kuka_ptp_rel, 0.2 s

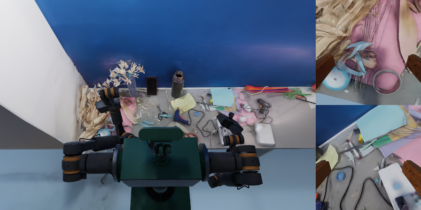R joints 97 -96 73 143 -17 -99 -144, 361 -430 141, 80 0 -60, -30 -87 -40, 72. L joints -117 -126 105 -120 50 140 -3, 407 328 137, 15 6 -99, 29 -96 -1, 72. Camera -186 5 1266, 49 1 -87, 0 -100 -1

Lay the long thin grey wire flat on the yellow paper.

L: PTP_REL {A1 0.83, A2 2.08, A3 -0.63, A4 5.57, A5 -7.53, A6 -2.35, A7 -1.16}
